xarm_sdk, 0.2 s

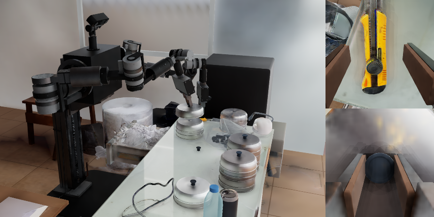R 518 89 190, 23 24 -94, 71 -71 0, 23. L 535 312 73, 0 0 -100, 43 -90 0, 45. Camera 1021 -1742 852, -32 88 -34, 94 34 0
right.set_servo_cartesian([517.8, 88.6, 190.2, -179.8, -19.6, 45.0])
right.set_gripper_position(264)
left.set_servo_cartesian([534.8, 311.8, 73.4, -179.8, -0.3, 25.5])
left.set_gripper_position(519)

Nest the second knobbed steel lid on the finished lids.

right.set_servo_cartesian([518.0, 88.4, 194.4, -179.7, -19.7, 44.9])
right.set_gripper_position(0)
left.set_servo_cartesian([534.9, 311.8, 73.5, -179.8, -0.2, 25.6])
left.set_gripper_position(530)
